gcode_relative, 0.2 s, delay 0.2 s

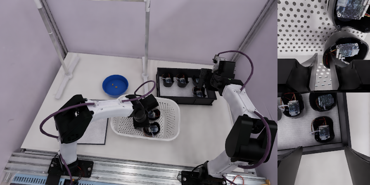R 439 -333 169, 72 -5 -69, -6 -100 0, 78. L 218 -14 51, 22 -16 -96, 13 -97 19, 22. Camera -128 1 874, 56 3 -83, 9 -100 3

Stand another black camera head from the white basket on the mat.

T1 G91 G1 X0.0 Y0.0 Z0.0 A0.0 B0.0 C0.0 S76.7
T2 G91 G1 X0.0 Y0.0 Z0.0 A0.0 B0.0 C0.0 S17.8
